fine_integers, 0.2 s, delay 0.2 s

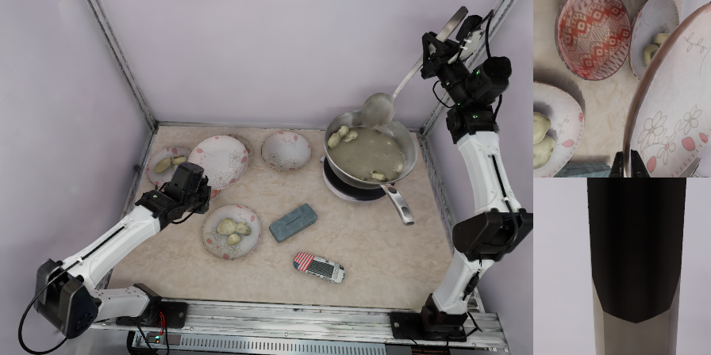R 577 -320 532, 87 41 28, 44 -89 -6, 9. L 330 255 183, 66 -16 -73, 73 -9 68, 3. Camera -127 42 965, 54 4 -84, 5 -100 -1
57652,-31960,53198,-16466,-3134,-21628,889,33009,25498,18317,18774,16160,5641,313

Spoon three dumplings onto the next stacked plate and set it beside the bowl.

57654,-31959,53194,-16485,-3133,-21615,0,28510,30829,17348,18651,17380,5947,0
